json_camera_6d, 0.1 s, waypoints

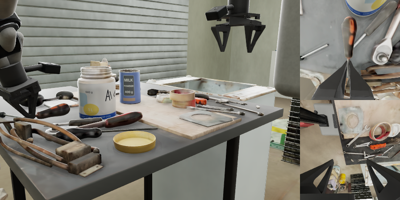R 244 -148 743, 0 98 21, -57 -17 80, 89. L -297 37 644, 15 87 48, 74 22 -64, 6. Camera 221, 0 -98 -22
{"right": {"position": [0.244, -0.148, 0.743], "rotation": [-0.819, 0.123, -0.560, -0.573, -0.171, 0.801], "gripper": 0.089}, "left": {"position": [-0.297, 0.037, 0.644], "rotation": [0.656, -0.447, 0.608, 0.740, 0.222, -0.636], "gripper": 0.006}}

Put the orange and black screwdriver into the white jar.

{"right": {"position": [0.244, -0.147, 0.741], "rotation": [-0.819, 0.123, -0.560, -0.573, -0.171, 0.801], "gripper": 0.089}, "left": {"position": [-0.300, -0.070, 0.648], "rotation": [0.755, -0.174, 0.632, 0.654, 0.246, -0.715], "gripper": 0.000}}
